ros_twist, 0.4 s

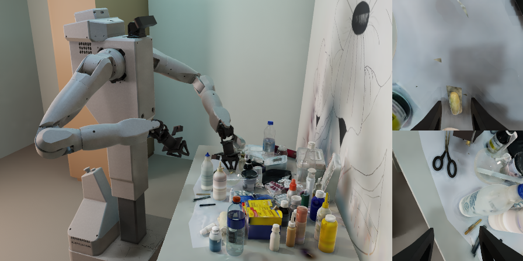R 407 -163 178, 43 51 -74, 90 -25 35, 47. L 584 80 17, 24 -18 -95, -77 57 -30, 31. Camera 1026 -1645 886, -33 88 -34, 94 35 0

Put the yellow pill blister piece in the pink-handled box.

right_twist: {linear: {x: 0.000, y: 0.000, z: 0.000}, angular: {x: 0.00, y: 0.00, z: 0.00}}
right_gripper: {position: 0.048}
left_twist: {linear: {x: 0.004, y: -0.002, z: -0.004}, angular: {x: 0.00, y: -0.01, z: 0.00}}
left_gripper: {position: 0.000}
